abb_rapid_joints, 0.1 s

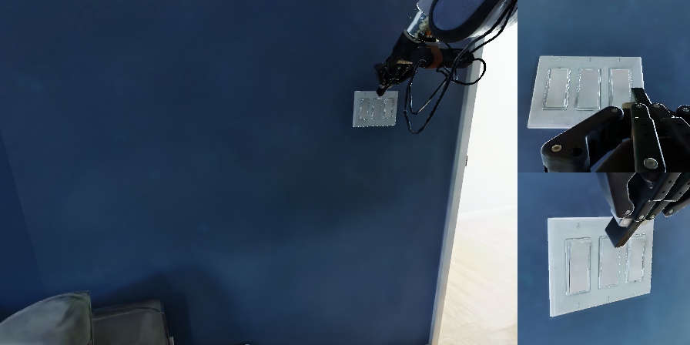R joints -11 -10 -1 -124 -11 159 15, 651 -135 445, 67 -21 -71, 30 96 0, 0. Camera 182 572 397, 84 -50 -23, -52 -85 -4
MoveAbsJ [-10.8,-9.6,-0.8,-123.9,-11.2,159.2,14.9], vmax, fine, tool0;
g_MoveTo 0.4;

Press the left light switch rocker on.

MoveAbsJ [-10.9,-9.4,-0.8,-123.7,-11.6,159.5,15.2], vmax, fine, tool0;
g_MoveTo 0.2;
